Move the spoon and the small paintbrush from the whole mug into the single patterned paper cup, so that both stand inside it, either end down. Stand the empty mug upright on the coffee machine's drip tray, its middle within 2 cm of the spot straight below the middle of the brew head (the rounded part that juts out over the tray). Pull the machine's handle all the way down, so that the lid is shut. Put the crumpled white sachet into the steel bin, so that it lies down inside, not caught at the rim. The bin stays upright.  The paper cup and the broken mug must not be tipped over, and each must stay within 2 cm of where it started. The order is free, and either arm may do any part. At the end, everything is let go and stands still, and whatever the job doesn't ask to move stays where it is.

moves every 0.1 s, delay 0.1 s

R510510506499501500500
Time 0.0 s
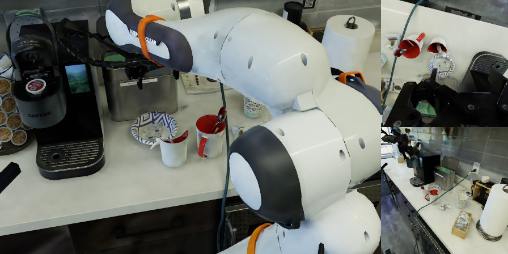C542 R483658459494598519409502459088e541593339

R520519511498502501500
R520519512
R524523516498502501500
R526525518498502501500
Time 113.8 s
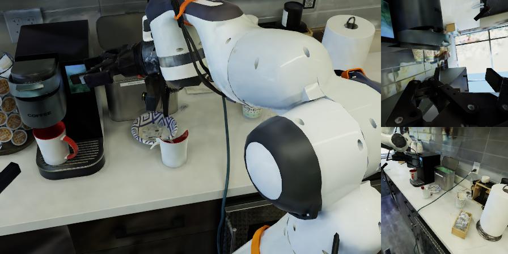C542 R437644452404528510486486402080e546593342

done
